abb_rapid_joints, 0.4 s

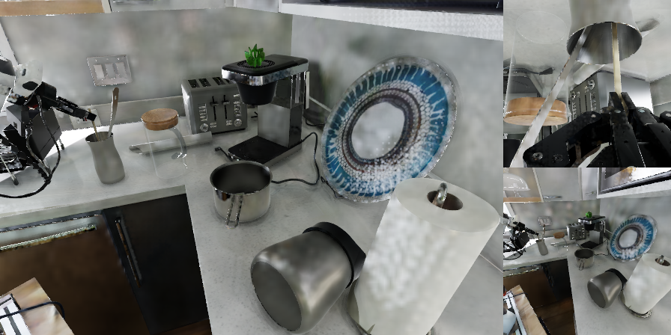R joints 17 -19 28 -137 -53 147 89, 450 359 225, 76 0 -65, 4 100 4, 6. Camera 140 -559 536, 64 56 -52, 65 -76 -2
MoveAbsJ [17.3,-18.6,27.7,-137.3,-53.0,147.0,88.5], vmax, fine, tool0;
g_MoveTo 5.6;

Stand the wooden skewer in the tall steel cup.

MoveAbsJ [17.3,-18.8,27.7,-137.4,-53.0,147.0,88.5], vmax, fine, tool0;
g_MoveTo 31.0;
